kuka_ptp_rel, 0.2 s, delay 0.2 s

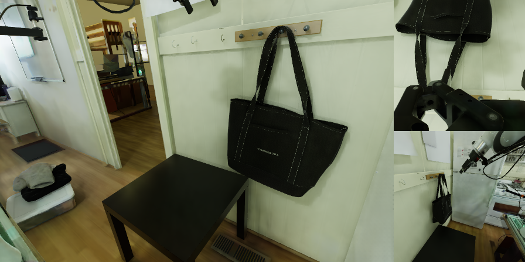R joints -19 -15 12 -127 2 150 -4, 617 -70 300, 60 -9 -80, 9 99 -4, 88. Camera 72 -421 192, 74 56 -39, 57 -81 -8

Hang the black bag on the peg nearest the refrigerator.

PTP_REL {A1 -1.48, A2 6.05, A3 0.82, A4 3.00, A5 3.69, A6 8.02, A7 -2.17}
